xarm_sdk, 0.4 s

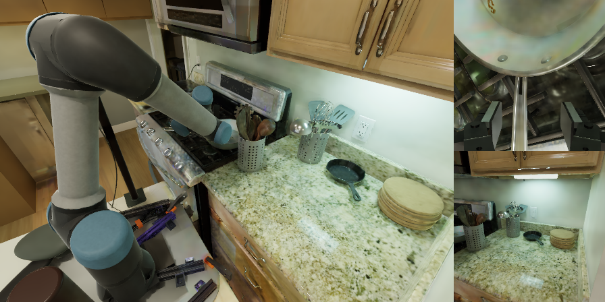R 493 421 142, 20 54 -81, -50 -66 -57, 45. Camera 72 -381 664, 47 65 -59, 81 -59 0
arm.set_servo_cartesian([492.5, 420.7, 142.2, -145.2, 7.8, -31.6])
arm.set_gripper_position(450)

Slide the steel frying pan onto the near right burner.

arm.set_servo_cartesian([484.7, 458.6, 121.2, -143.0, 9.7, -32.3])
arm.set_gripper_position(451)
